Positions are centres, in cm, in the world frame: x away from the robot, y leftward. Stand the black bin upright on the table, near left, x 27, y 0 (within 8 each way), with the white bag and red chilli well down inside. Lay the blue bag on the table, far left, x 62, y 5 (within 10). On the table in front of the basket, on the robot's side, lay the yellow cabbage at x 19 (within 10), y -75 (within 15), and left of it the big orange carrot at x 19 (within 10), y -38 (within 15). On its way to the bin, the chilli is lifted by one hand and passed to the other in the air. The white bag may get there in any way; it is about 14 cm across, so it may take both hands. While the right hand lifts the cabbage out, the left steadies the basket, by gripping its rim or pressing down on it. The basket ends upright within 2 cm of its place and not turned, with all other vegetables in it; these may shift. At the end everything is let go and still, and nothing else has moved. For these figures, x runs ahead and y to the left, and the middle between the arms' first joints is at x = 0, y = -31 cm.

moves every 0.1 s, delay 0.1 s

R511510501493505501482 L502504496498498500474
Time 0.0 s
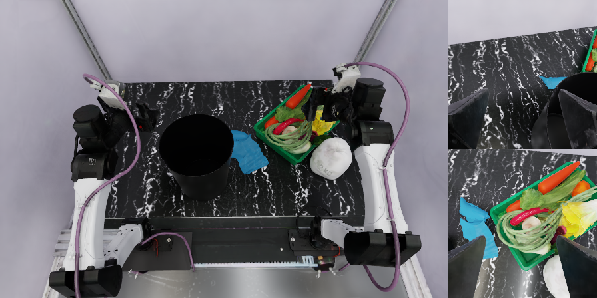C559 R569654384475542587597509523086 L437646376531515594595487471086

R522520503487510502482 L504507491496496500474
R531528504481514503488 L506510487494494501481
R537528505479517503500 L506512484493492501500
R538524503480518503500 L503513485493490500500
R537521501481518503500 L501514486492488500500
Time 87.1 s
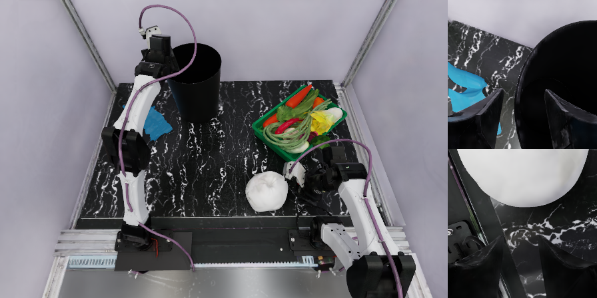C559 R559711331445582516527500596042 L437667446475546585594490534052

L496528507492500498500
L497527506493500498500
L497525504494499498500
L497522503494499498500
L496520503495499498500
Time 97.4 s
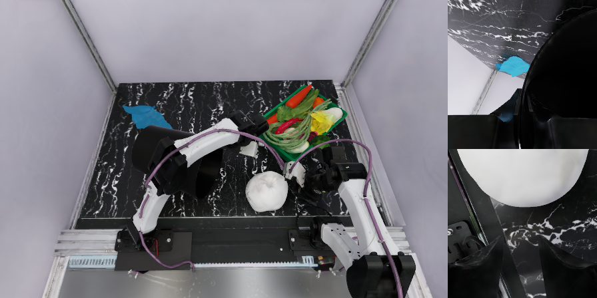C559 R559711331445582516527500596042 L487703383469584544475538411006

R496515501500500500519 L508502503503498494494
R493529503500501500519 L508502503503498494494
R490543504500501500514 L508502503503498494494
R492534505 L508503503502498494494
R483522513505503504500 L508503503502498494494
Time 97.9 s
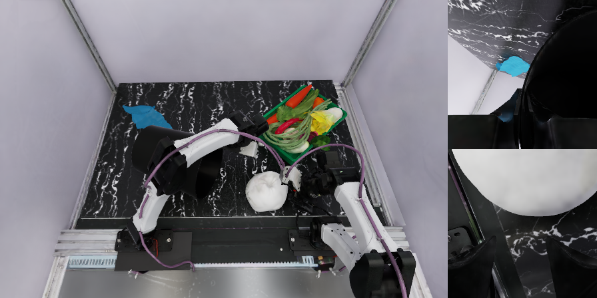C559 R557720329444582513526503596060 L487702383469584545475538411006

R472514520507504508500 L508504503502498494494
R475511516506504507500 L508504503502498494494
R469503517506504510500 L508504503502498494494
R464494521508506513500 L508505503502498494494
R469494519507504512500 L508505503502498494494
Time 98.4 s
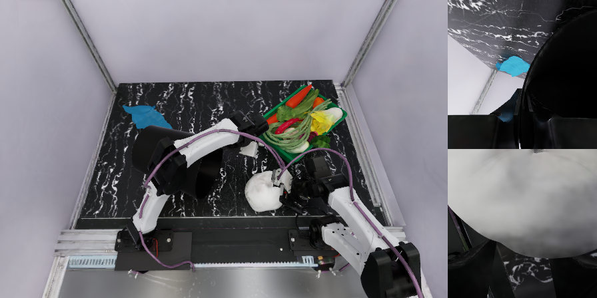C559 R549725332440578517527501596061 L487702383469584545475538411006

R464493519508503514500 L508505503502498494494
R462491521509504515500 L508505504502498494494
R468493517508502512500 L508505504502498494494
R464492518510501513500 L508505504502498494494
R463492522512502513500 L508505504502498494494
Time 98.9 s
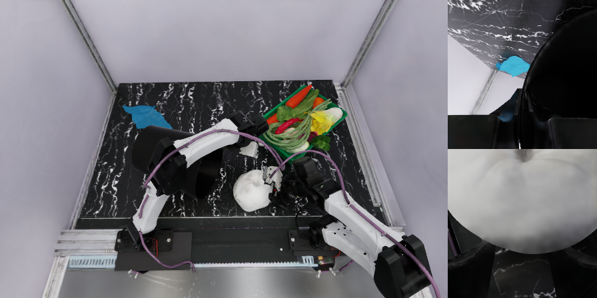C559 R537723335430568521527498596061 L487702382469584545475538411006

R458492524515501514500 L508505504502498494494
R454490526517500515500 L508505504502498494494
R457484529519501515500 L508505503502498494494
R458479529520501515500 L508505504502498494494
R462473527521501515500 L508505504502498494494
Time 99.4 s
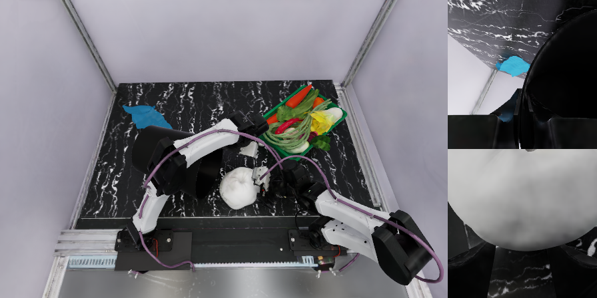C559 R523725339422557524524492597061 L487702382469584545475538411006

R465469525521501514500 L508505504502498495494
R468470523520502513500 L509505504502498495494
R469471522519502512500 L508505504502498495494
R467476521517503511500 L508505504502498494494
R463475522518503512500 L509505503501498494494
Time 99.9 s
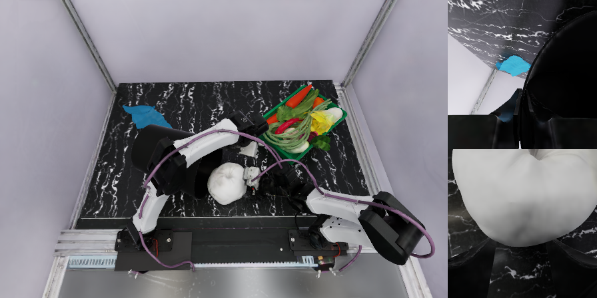C559 R512722343416546530522479595061 L487702383469583545476539411007

R456472524518504513500 L510505503501499495494
R451468527518505515500 L511504502501499494494
R444463529518507517500 L513504501501500493493
R449454527517505519500 L514504501501500493493
R449448528517506521500 L513503501501500494493
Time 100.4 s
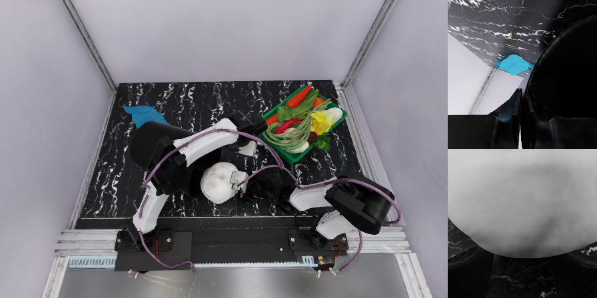C559 R501727347418545536524471592062 L486703383468583545476539411007

R459455526514508519500 L511502501501500495493
R469466520510507515500 L511502501501500495493
R472473517508507513500 L510502501501500495493
R477475516507507512500 L510502501501500495493
R476477516507507511500 L510502501501500495493
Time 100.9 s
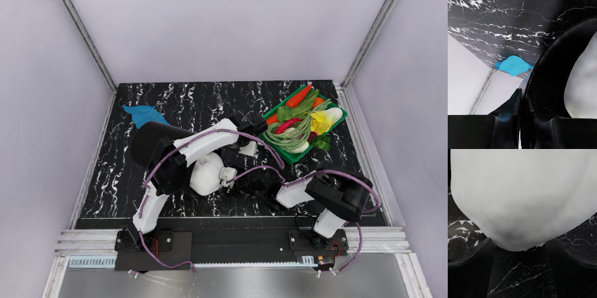C559 R492722351416534541530467589062 L486703383469583545476539411007

R477477515507507511500 L510502501501500495493
R480477514506506511500 L510502501501500495493
R482477513506506510500 L510502501501500495493
R483477512506506510500 L510502501501500495493
R483478512506506510500 L509502502501500495493
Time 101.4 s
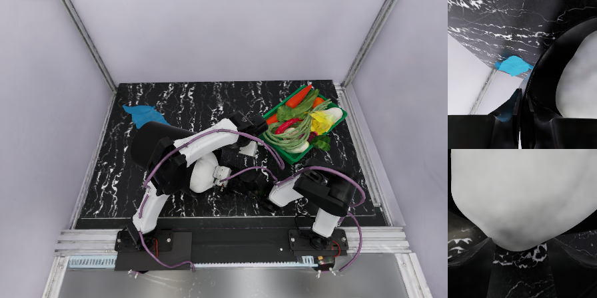C559 R486722353416531545534466588062 L486703383469583545476539411007

R484479512506506510500 L509502501501500495493
R487479511505505509500 L509502502501500495493
R489478509505505509500 L509502502501500495493
R491477508505504509500 L509502502501500495493
R491478508505504508500 L509502501501500495493
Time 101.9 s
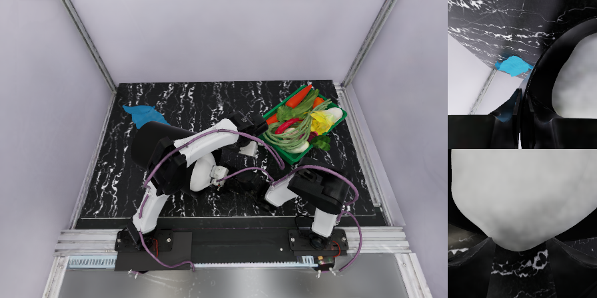C559 R484722354417530547536465587062 L486703383469583545476539411007

R492478508504504508500 L509502502501500495493
R492479508504504508500 L508502502501499496493
R493480507504503508500 L507502502500499496493
R495484506504502506500 L507502501500499496493
R497490504502501504500 L506502501500499496493
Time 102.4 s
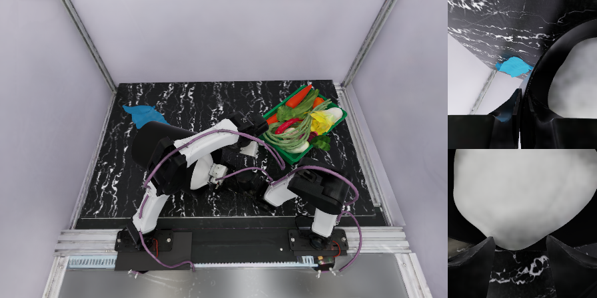C559 R482718356416523550540465584062 L487703383470584546476540411008

R499496502 L506502501500499496493
L506502501500499497493
R501503499 L505502501500500497493
R501504499 L505501501
R501504499 L505502501
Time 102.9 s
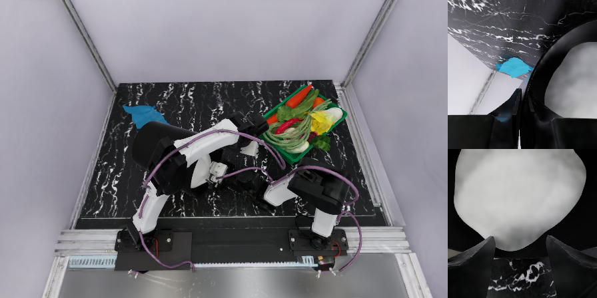C559 R482716356416521551542465584062 L488703383470584546477541412008

R501504499 L505502501
R501504499 L504501501
R501503499 L504501501
R501503499 L504501501
R501503499 L504501501
R501503499 L504501501
R501503499 L504501501
R500502498 L503501501
R500502498 L503501501
R501502499 L503501501
R501502499 L503501500
R501502499 L503501500
R501502499 L503501500
R501502500 L503501500
R515502493497501498481 L503501500
R527501485493502496481 L503501501
R540499479491502495486 L503501500
R531493483493502498500 L503501500
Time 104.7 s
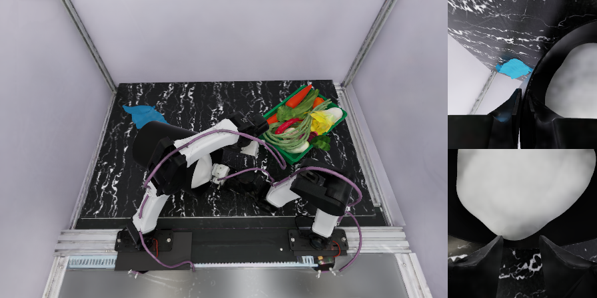C559 R486718354417526550541466585044 L488703383471584546477541412008

R531493485492503499500 L503501500
R536502484489504496500 L502501500
R546508480486505494500 L502501500
R536504485490504495500 L502501500
R532502489488506497500 L497487502499499494492
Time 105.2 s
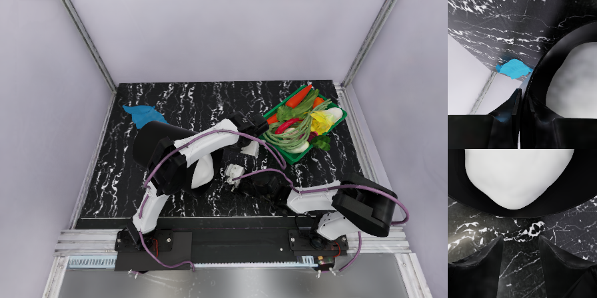C559 R498713348420531551544474586043 L488703383471584546477541412008

R532507492485509496500 L491473504499499490492
R534509493484511496500 L488466505498499488492
R533503496485513498500 L480453507499499485492
R532503498484515498500 L473443507500500484492
R529504501485515498500 L472443505500501484492
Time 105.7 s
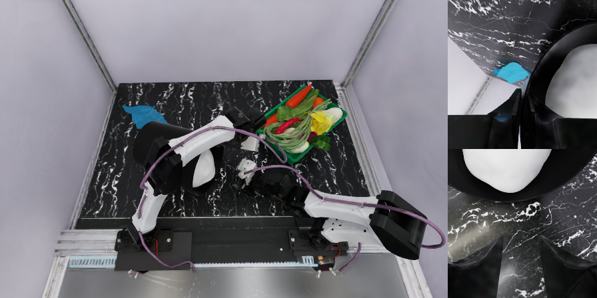C559 R508711345424538553552486584043 L488700385478587545485543411008

R527498505486517499500 L469441504500502483492
R524490508487518501500 L467443502499504484492
R520487509489517502500 L470451500499505488492
R522486509489518503500 L466452500499505488492
R523487509488519503500 L463452499500505488492
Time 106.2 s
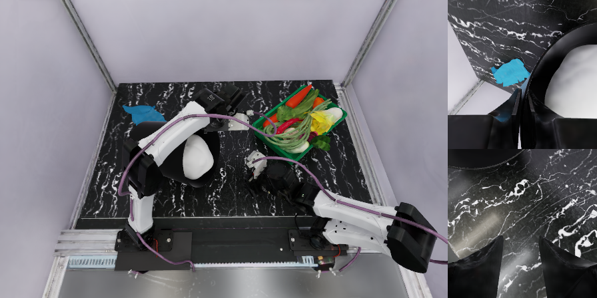C559 R516710347434548558566499575043 L480685389496588547503547412008

R521488508490517502500 L464457497500506490492
R522486509490518502500 L460455497501505489492
R523486508489518502500 L458454498501504488492
R522487508490517502500 L462459497501504491492
R523486509490518502500 L459460495502503490493
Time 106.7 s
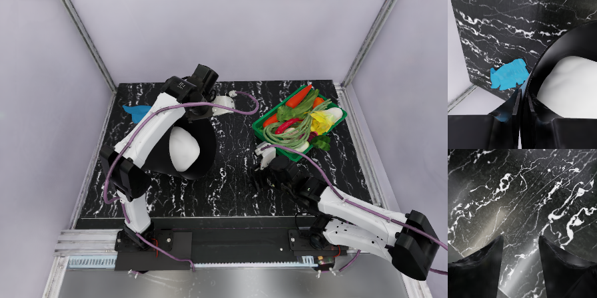C559 R523707349445555562579510560043 L470674393513587548516545412008

R524487508489518502500 L453463491501502491493
R521488507490516502500 L455469487501503496493
R522488509489517502500 L451468486501502495493
R522490510488518502500 L446469484501500495493
R518493508489515501500 L450473482
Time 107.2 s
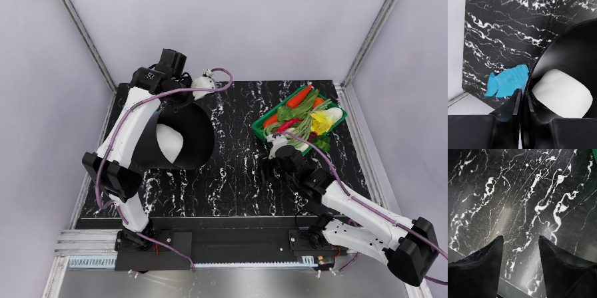C559 R530702353457563565590520539043 L461665397533580550532540414007

R518494510488515502500 L444473479502498498493
R519494510486516502500 L440473476502496498493
R523493516484519503500 L434472472502493496493
R523492518483520504500 L427474470502490496494
R521495518482520504500 L428480467501489496494
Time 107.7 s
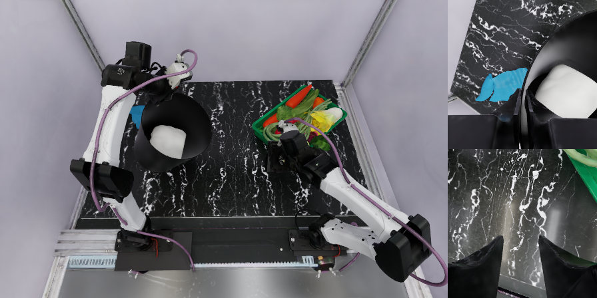C559 R537700359469571563595526517043 L449659399544572554546533418006

R520497518482519504500 L433487465500489497494
R518499520481519504500 L439494463498489495494
R518500523481519504500 L445498462497488494494
R517502526481519504500 L448500461497488493494
R516504528481519504500 L451501460497487492494
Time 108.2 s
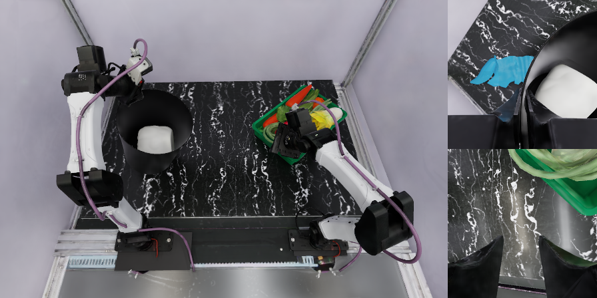C559 R545699370482583553594530485043 L427656397545563563565524428006

R515506531481519504500 L454503459496487492494
R515507533480519504500 L457506459495486491494
R510504520485513503500 L472504462495491495494
R510505519485513504500 L475508461494491494494
R510505519484514504500 L475511460493490493494
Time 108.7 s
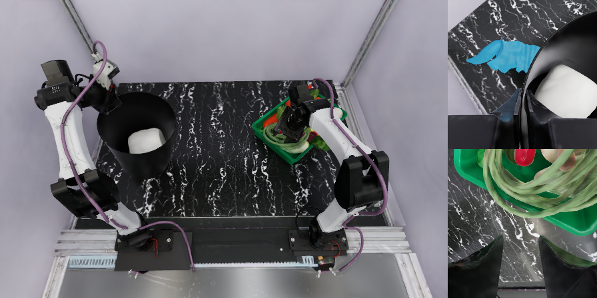C559 R550702386489592537586527457043 L408658393542556571581512443006

R509502518487512503500 L482510461493492494494
R511506522485513503500 L478514460492490493494
R510507514484512502500 L481515461492490493494
R509503515485512502500 L486515462492491493494
R509505512486511502500 L489517463491492493494
